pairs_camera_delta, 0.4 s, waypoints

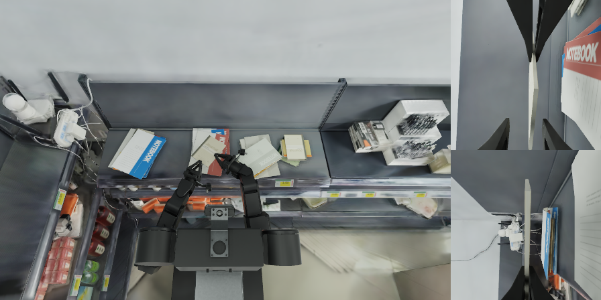R -43 28 1274, -81 -51 27, -3 50 87, 3. L -120 66 1242, 42 -79 45, -2 49 87, 29. Camera 1238, 3 -50 -87

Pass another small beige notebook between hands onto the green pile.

R: position x=+75 y=+16 z=-6 rotation rx=-0.8 ry=+5.4 rz=+8.9 grip=-3 | L: position x=-37 y=+63 z=-43 rotation rx=-0.3 ry=-0.6 rz=+0.2 grip=+1
